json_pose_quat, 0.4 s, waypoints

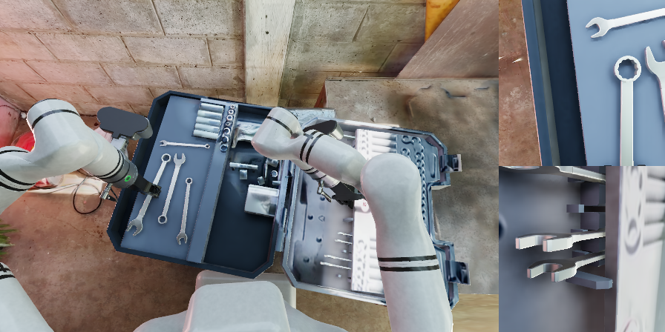R 289 -282 45, -29 -70 -65, -9 -66 75, 50. L 306 241 55, -1 0 -100, -28 -96 0, 26. Camera 152 0 705, 33 -1 -94, 1 -100 1
{"right": {"position": [0.289, -0.282, 0.045], "rotation": [0.400, 0.904, -0.099, -0.115], "gripper": 0.050}, "left": {"position": [0.306, 0.241, 0.055], "rotation": [0.002, 0.990, -0.143, -0.004], "gripper": 0.026}}

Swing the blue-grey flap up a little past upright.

{"right": {"position": [0.289, -0.282, 0.044], "rotation": [0.399, 0.904, -0.101, -0.115]}, "left": {"position": [0.306, 0.241, 0.053], "rotation": [0.001, 0.990, -0.144, -0.002], "gripper": 0.025}}
